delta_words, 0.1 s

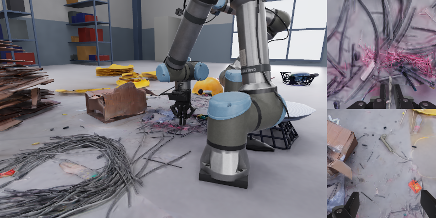R 96 -54 1517, -44 88 15, 34 1 94, 87. L 97 363 1066, 0 100 0, -91 0 41, 16. Camera 377, 0 26 96, 100 0 0

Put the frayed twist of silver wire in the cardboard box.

L close 15
